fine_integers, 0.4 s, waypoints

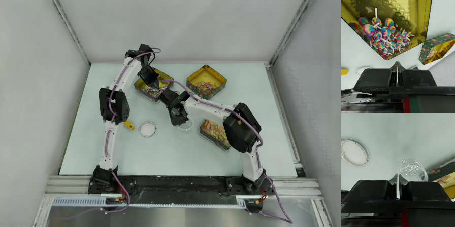R 284 11 72, 31 9 -95, 28 -96 0, 5. L 488 121 107, 22 -22 -95, 54 -78 31, 0. Camera -179 13 951, 51 3 -86, 2 -100 -3
28394,1093,7205,-30273,-4268,-5076,456,48767,12082,10745,27149,8600,2124,0

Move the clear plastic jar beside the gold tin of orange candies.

28392,784,5858,-30400,-4081,-5000,0,48695,12111,10313,27152,8596,2011,0
